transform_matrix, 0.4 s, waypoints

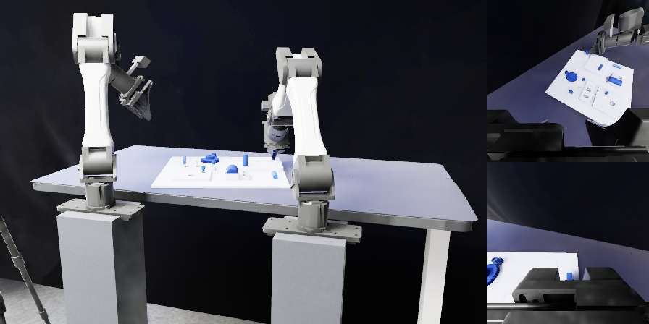R 557 -56 38, 84 26 -47, 29 -96 -1, 9. L 388 333 171, 52 -55 -65, -71 -70 2, 74. Camera -881 -338 343, 94 25 -22, 26 -97 0
right matrix: 0.451 0.293 0.843 0.557 0.133 -0.956 0.261 -0.056 0.882 -0.006 -0.470 0.038; gripper: 0.009
left matrix: 0.467 -0.713 0.522 0.388 -0.455 -0.701 -0.550 0.333 0.758 0.019 -0.652 0.171; gripper: 0.074

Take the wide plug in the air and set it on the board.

right matrix: 0.451 0.296 0.842 0.556 0.135 -0.955 0.264 -0.055 0.882 -0.006 -0.471 0.031; gripper: 0.000
left matrix: 0.467 -0.713 0.522 0.388 -0.455 -0.701 -0.550 0.333 0.758 0.020 -0.652 0.171
